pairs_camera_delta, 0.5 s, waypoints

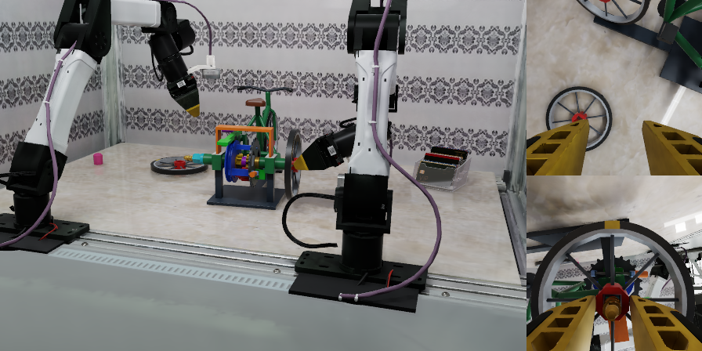R 78 -25 1233, -89 40 24, -21 12 -97, 29. L -167 -157 1440, 41 87 29, 16 25 -96, 44. Camera 398, 1 -96 -27

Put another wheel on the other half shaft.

R: position x=-4 y=-2 z=+0 rotation rx=-0.1 ry=-0.6 rz=+1.5 grip=-29 | L: position x=-45 y=+39 z=+63 rotation rx=+0.4 ry=-6.4 rz=+2.0 grip=+1
